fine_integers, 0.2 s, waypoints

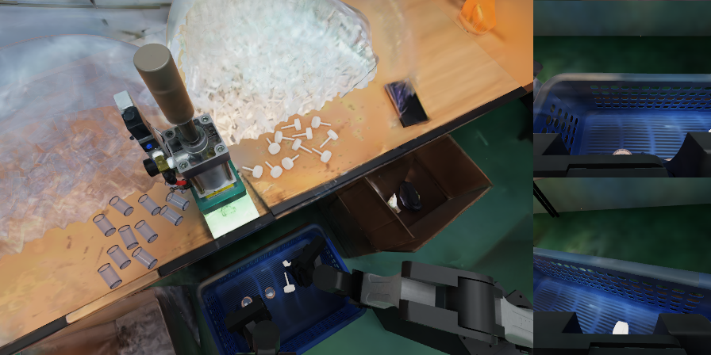R 346 35 -158, 72 41 -56, 32 -91 -27, 27. L 317 200 -138, 82 1 -57, 1 -100 -1, 45. Camera 336 126 716, 32 -18 -93, -48 -88 0
34559,3465,-15831,-24656,-2403,-12014,2739,31665,20028,-13783,-27761,-72,-14481,4531

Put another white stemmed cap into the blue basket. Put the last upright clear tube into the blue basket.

33895,2934,-11998,-24693,-2432,-11993,2829,30811,20370,-10293,-27905,-116,-14393,4539
